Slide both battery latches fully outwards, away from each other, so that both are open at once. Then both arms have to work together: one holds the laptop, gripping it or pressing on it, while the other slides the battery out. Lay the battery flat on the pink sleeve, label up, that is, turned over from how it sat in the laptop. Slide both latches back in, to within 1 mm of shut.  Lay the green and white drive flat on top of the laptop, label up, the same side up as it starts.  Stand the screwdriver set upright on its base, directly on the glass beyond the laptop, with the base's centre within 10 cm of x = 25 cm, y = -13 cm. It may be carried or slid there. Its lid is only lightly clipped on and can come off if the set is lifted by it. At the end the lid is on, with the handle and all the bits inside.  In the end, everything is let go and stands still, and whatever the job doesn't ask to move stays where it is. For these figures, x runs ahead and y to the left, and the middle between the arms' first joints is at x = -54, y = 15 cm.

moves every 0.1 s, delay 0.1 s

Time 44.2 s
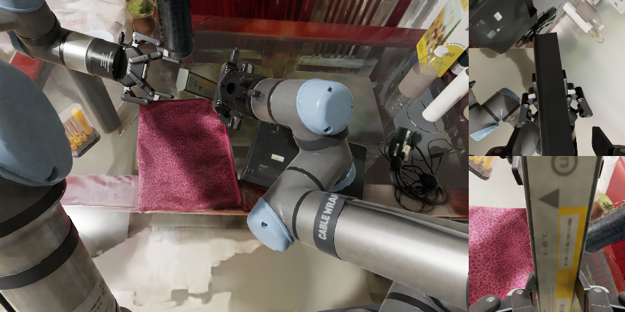C560 R500633367450561561521440577041 L478622363597514480523428565070

L451534496539501511500
L446537497542502513500
L440540498545503516500
L436541499547503518500
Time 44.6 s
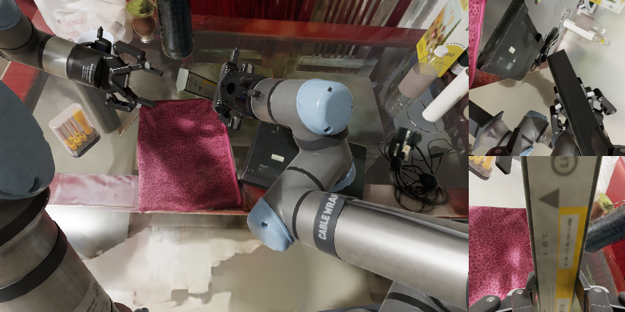C560 R500633367450561561521440577041 L466630362595529487532413538070

L431542499548504521500
L427541500548505524500
L424540500547505527500
L421537500546505529500
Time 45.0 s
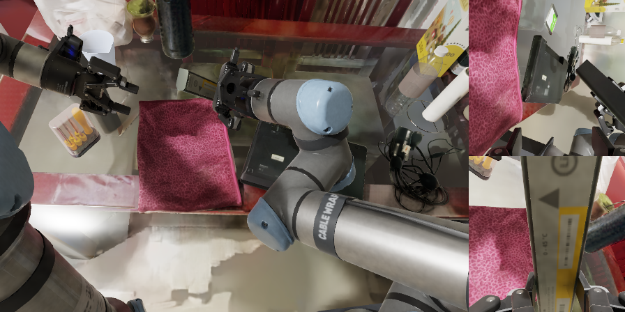C560 R500633367450561561521440577041 L450640361588548499548412501070

L420533500544506531500
L419529499542506532500
L419524499539506534500
L421520497536505534500
